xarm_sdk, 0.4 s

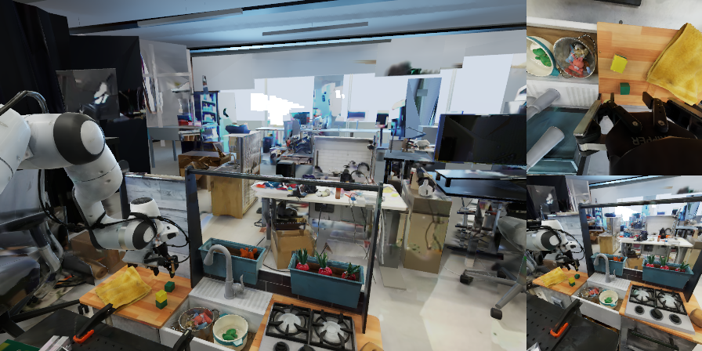R 621 206 203, 19 1 -98, -16 99 -2, 68. Camera -38 -477 840, 90 36 -26, 37 -93 0
arm.set_servo_cartesian([620.6, 206.2, 202.7, -179.1, 10.7, -170.8])
arm.set_gripper_position(637)

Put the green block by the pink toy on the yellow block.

arm.set_servo_cartesian([650.0, 214.4, 139.0, -179.8, 7.9, -171.5])
arm.set_gripper_position(639)
